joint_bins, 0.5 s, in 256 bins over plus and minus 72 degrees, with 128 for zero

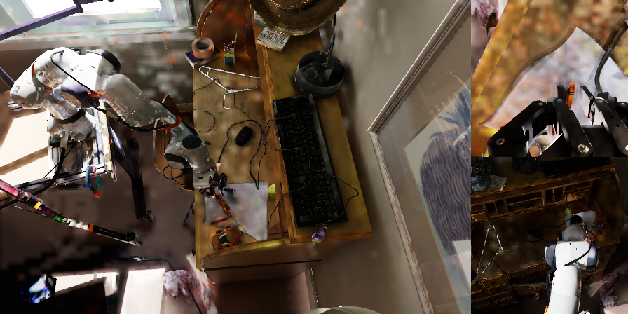R joints -38 50 -5 -96 -11 165 38, 545 -509 17, 13 -31 -94, 93 37 0, 22. Camera 497 -978 1320, 12 43 -90, 96 -28 -1

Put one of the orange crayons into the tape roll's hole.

128 128 128 128 127 128 129 0
